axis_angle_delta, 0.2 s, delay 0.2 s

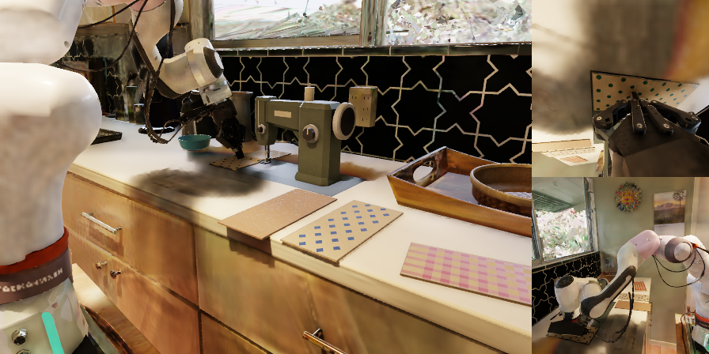R 632 315 20, 19 -29 -94, 95 28 10, 0. Camera -74 -563 293, 65 70 -29, 73 -68 0

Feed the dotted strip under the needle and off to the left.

position: -4.0 -0.6 -1.1; rotation: 0.77 0.64 -0.03 5.3
